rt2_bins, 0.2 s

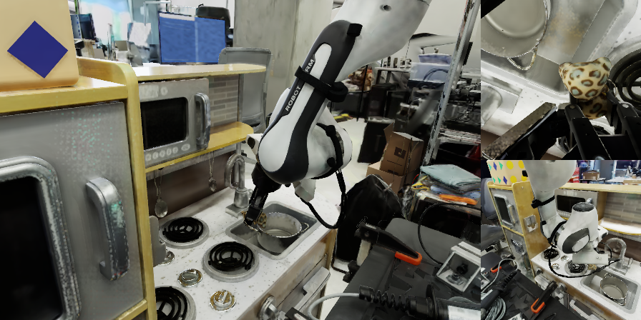R 633 -115 81, 31 1 -95, -45 88 -14, 25. Camera 227 396 482, 62 -70 -36, -74 -67 4

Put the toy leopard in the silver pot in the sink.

0 128 104 125 129 137 118 255
